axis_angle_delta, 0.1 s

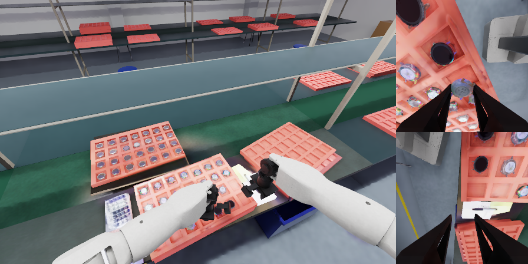R 564 -229 199, 0 0 -100, 90 44 -1, 46. L 505 12 110, 0 0 -100, -100 8 0, 42. Base. Camera 157 60 948, 74 -1 -68, -1 -100 1

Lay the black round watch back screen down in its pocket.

right position: 0.0 0.0 0.0; rotation: 0.36 -0.33 -0.87 0.1; gripper: 4.5
left position: -0.2 0.1 -0.6; rotation: 0.37 0.85 -0.38 0.5; gripper: 3.2
base: 0.0 0.0 0.0
